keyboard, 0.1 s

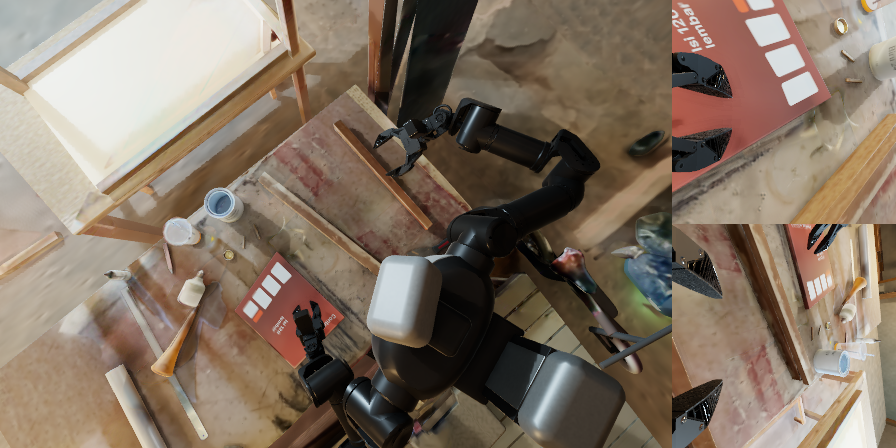R 137 1118 350, -70 64 -30, -39 0 92, 92. L -114 1274 -126, -22 81 54, 94 3 34, 36. Camera 1335, 0 99 13, 100 0 0

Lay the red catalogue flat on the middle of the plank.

L> a14 f2 w23 k3 e3 l1 z31
